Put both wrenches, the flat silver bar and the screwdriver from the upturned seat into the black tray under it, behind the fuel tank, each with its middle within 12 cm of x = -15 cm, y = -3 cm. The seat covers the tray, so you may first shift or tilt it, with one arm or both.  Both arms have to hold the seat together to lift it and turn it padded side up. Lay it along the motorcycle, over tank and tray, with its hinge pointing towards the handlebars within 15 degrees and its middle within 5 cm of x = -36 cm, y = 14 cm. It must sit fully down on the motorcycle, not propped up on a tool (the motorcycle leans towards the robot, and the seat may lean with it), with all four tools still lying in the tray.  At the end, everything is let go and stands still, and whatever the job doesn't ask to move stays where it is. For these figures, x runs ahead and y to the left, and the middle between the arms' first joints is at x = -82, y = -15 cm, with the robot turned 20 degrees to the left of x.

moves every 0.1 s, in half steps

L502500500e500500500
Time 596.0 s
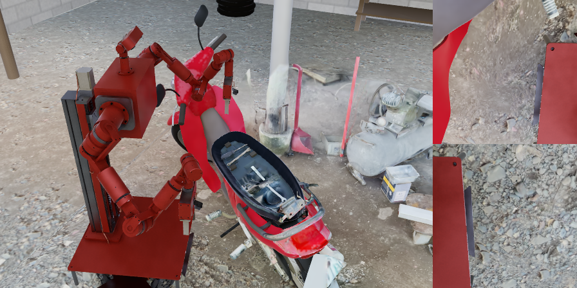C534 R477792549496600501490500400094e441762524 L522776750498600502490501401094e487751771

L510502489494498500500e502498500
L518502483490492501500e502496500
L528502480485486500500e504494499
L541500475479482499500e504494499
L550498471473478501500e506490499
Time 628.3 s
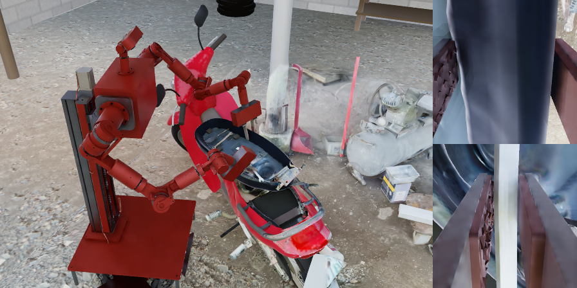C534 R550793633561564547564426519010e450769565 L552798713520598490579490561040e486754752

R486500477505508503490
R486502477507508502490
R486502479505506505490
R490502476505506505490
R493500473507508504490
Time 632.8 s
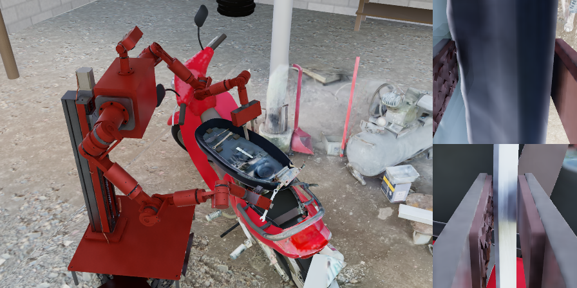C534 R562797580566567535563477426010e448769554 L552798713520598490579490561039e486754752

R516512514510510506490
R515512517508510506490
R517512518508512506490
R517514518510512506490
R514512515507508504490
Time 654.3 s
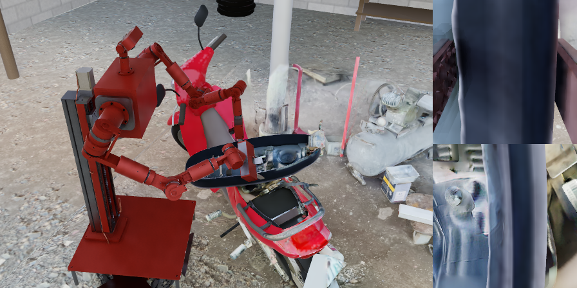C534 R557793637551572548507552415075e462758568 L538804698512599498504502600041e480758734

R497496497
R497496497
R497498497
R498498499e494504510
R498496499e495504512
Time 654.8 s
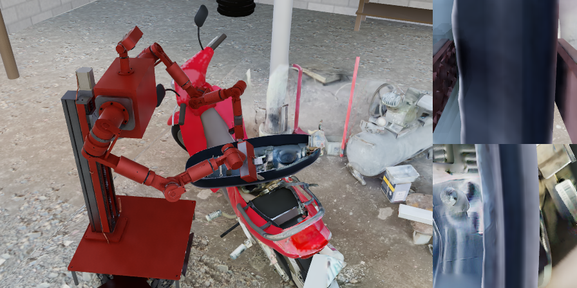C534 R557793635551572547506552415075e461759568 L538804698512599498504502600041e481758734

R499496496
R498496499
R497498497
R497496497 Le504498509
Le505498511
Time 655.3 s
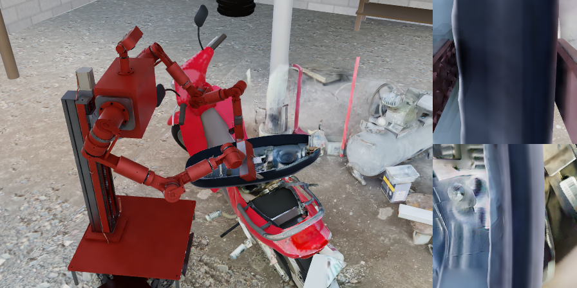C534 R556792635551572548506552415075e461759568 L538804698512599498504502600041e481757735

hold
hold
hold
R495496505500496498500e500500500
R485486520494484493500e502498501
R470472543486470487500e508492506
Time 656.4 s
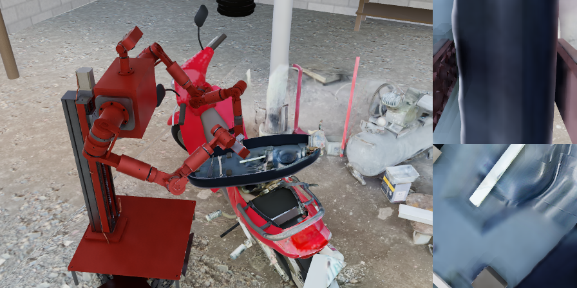C534 R534778656538573557570518431075e464755570 L538804698512599498504502600041e481757736

R394470562470426464500e511486510
R393480548471428466500e513484509
R394488538471432468500e511484510
R408494526475440473500e509486510
R422498518480450478500e508488508
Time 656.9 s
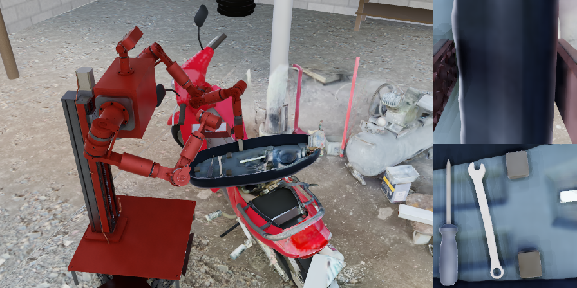C534 R507774667523579557597481486075e467751573 L538804698512599498504502600041e481757736

R442502509485462483500e505492503
R466502503491478490500e502496501
R488500501497492497500e500498502
hold
hold
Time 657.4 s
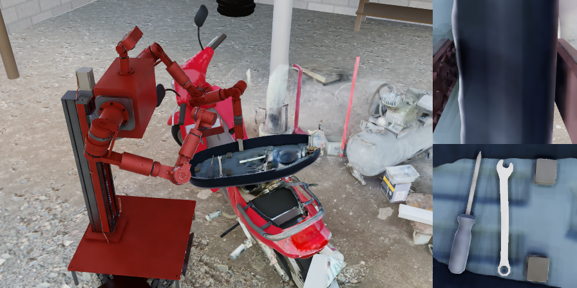C534 R501774668521580556597474501075e468751573 L538804698512599498504502600041e481757736

hold
hold
R502512501498500500460
R507524502498500499460
R507526502498502499473
R507528502496502501491e480522518
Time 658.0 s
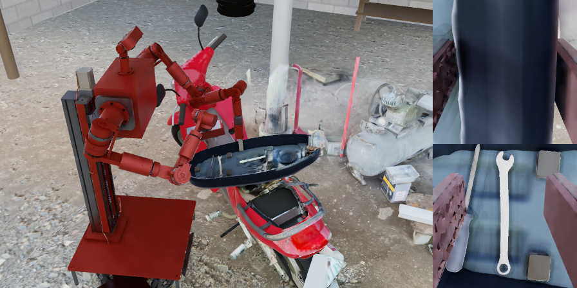C534 R502778668521582554596474502034e467752574 L538804698512599498504502600041e481757736

R507528502e478522520
R505526503498500500500
R507526502
R507524502498500499500
R506524500496500499500
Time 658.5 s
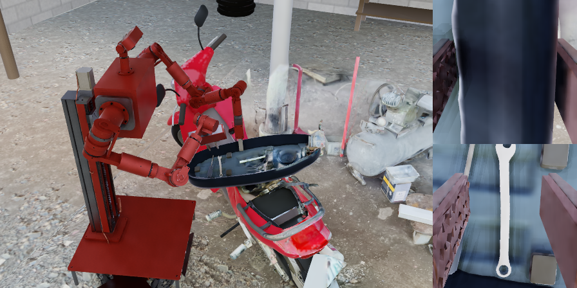C534 R504785669521583552597474502032e463755576 L538804698512599498504502600041e481757736

R507526502e487512514
R507528502498502500500e483514515
R507528502496502501500
R507526502
R507526502498500499500
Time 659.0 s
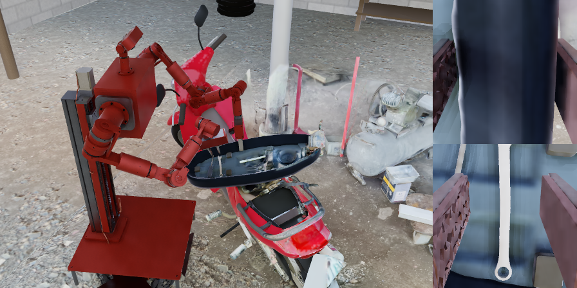C534 R505793669522584549597474502032e461757579 L538804698512599498504502600041e481757736

R507526502496500499500
R507524502
R507524502
R507526502498502500500
R507528502
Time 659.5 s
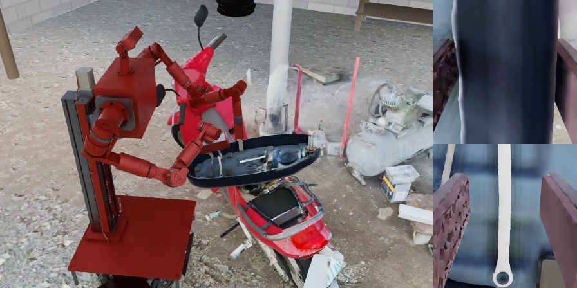C534 R507799670522586547597474503032e460758580 L538804698512599498504502600041e481757736

R507528502496500499500
R506528500
R507526502498500500500
R507528502496502501500
R505518503
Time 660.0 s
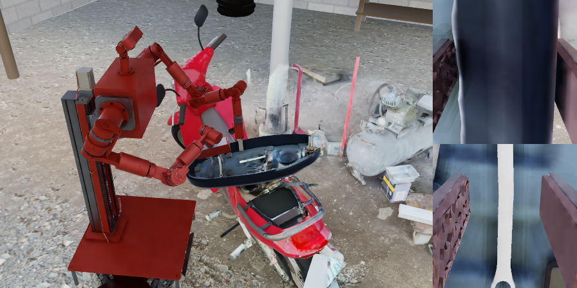C534 R509807670522587544597474503032e459759581 L538804698512599498504502600041e481757736

R504518507
R506524509
R506526509
R507526511
R505526511
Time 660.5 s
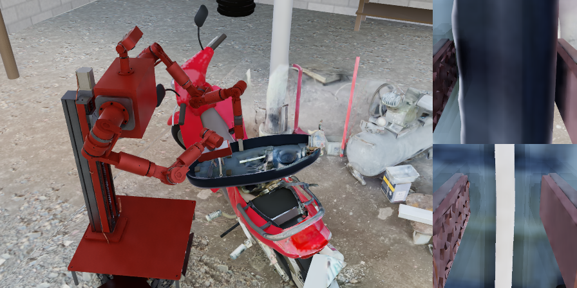C534 R511813673522587544597474503032e458759584 L538804698512599498504502600041e481757736

R505524511
R503514505
R503508505500500500484
R504510507500500498484
R501506504500500500478
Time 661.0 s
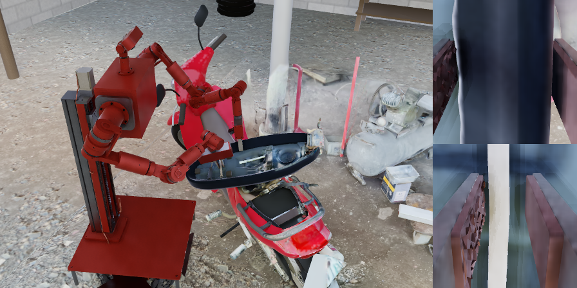C534 R513816674523587543596473502014e458759585 L538804698511599498504502600040e481757736

R499502502500498500482
R498500500500500500490
R498500500500500500490
R498502500500500500490
R496490499
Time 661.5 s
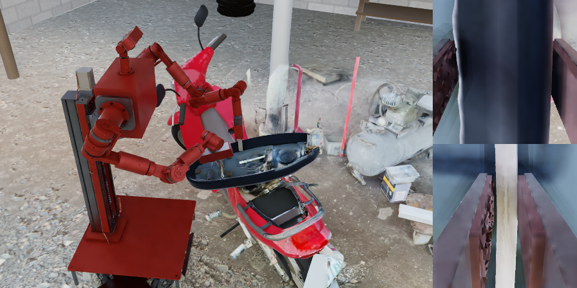C534 R512816674523587543596473502010e458759585 L538804698511599498504502600040e481757736

R495476497
R497474495
R497474495
R497474495
R497472495
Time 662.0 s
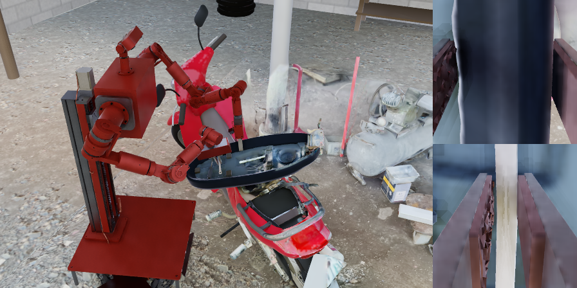C534 R510810674522587543596474503010e459758584 L538804698511599498504502600040e481757736

R497474495
R499476494
R500474492
R501474489
R501476487
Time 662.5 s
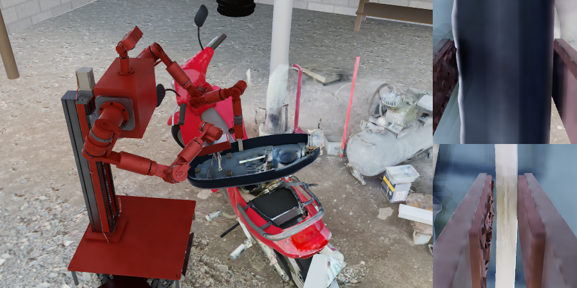C534 R510803672522587543596474503010e461757583 L538804698511599498504502600040e481757736

R499474488
R499474490
R499474490
R499476490
R503476487e500500502
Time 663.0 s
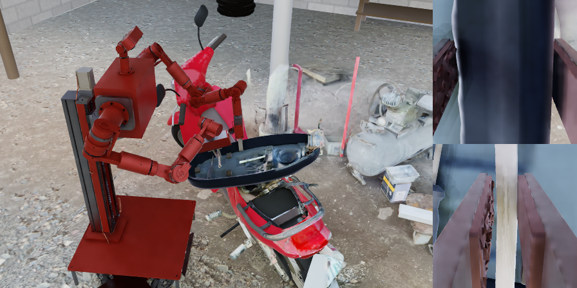C534 R510796669523587543596473503010e463755581 L538804698512599498504502600040e481757736

R506480482e498500500
R506480482
R506480482
R505480480
R505480480
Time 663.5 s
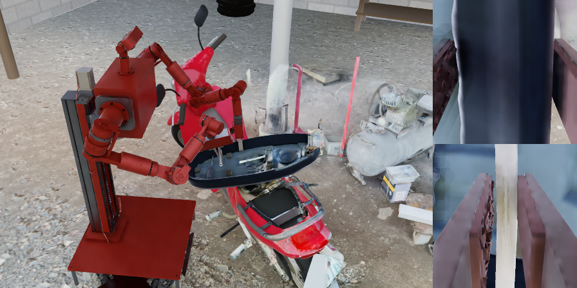C534 R511791664522587543596474503010e463755579 L538804698512599498504502600040e481757736

R506480482
R504482484
R504490491e497502505
R501498498e494504508
hold
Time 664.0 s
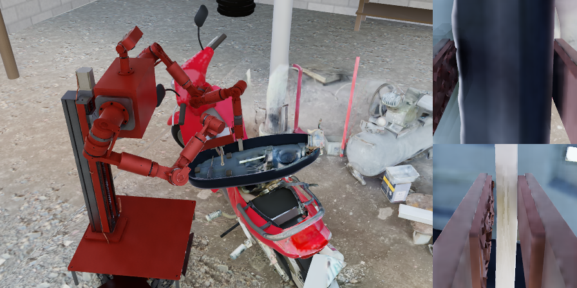C534 R512787661523587543596473502010e464754578 L538804698512599498504502600040e481757736

hold
hold
R521500493504510501490e499502496
R574502473513536503490e493510487
R634508437525566502490e486520477
R675522385531586500490e476532465
